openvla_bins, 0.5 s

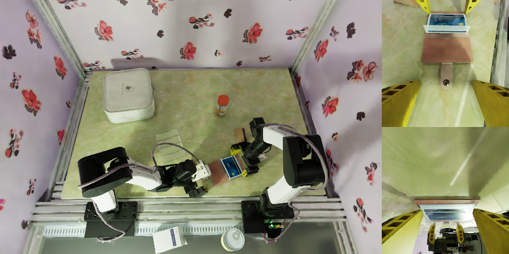R 207 159 1006, -41 59 70, 37 81 -46, 86. L 41 218 982, 64 15 75, 36 81 -47, 90. Camera 972, 0 -50 -87

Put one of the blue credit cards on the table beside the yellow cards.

128 128 128 129 128 128 240 157 119 135 113 95 151 248
